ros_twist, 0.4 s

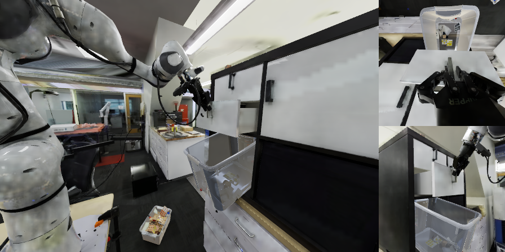R 621 30 524, 57 -11 -81, 7 99 -8, 32. Camera 228 -465 523, 49 86 -15, 87 -49 1

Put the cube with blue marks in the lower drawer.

twist: {linear: {x: 0.000, y: 0.000, z: 0.001}, angular: {x: 0.01, y: -0.01, z: -0.01}}
gripper: {position: 0.050}
